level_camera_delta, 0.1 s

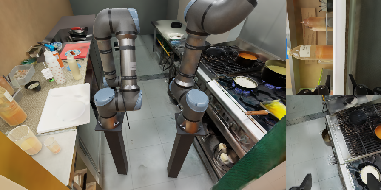R 531 30 913, 1 88 48, 100 3 -6, 88. L -353 716 745, -96 1 -30, 0 100 2, 32. Camera 728, 0 67 74, 100 1 0

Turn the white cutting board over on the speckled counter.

R500500500500500500501 L501504498498504501501
